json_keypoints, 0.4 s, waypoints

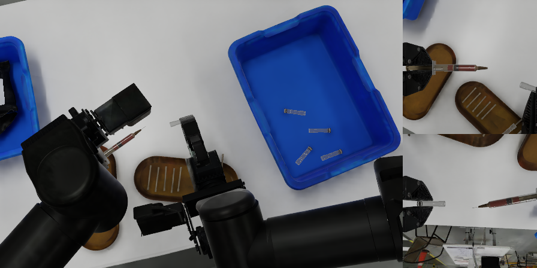R 446 -30 126, 83 4 -56, 56 2 83, 8. L 423 146 130, 4 2 -100, -93 -36 -4, 7. Camera 255 -4 1021, 18 -5 -98, -25 -97 0
{"right": {"points": [346.7, -34.6, 193.3, 438.1, -30.2, 114.5, 453.8, -29.5, 137.8]}, "left": {"points": [418.4, 143.7, 250.3, 410.9, 140.7, 129.8, 435.8, 150.4, 131.0]}}

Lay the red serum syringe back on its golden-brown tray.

{"right": {"points": [355.9, -55.7, 200.1, 439.3, -31.0, 116.9, 452.4, -37.7, 130.4]}, "left": {"points": [346.3, 190.9, 170.2, 342.1, 182.3, 50.1, 352.1, 199.7, 50.2]}}
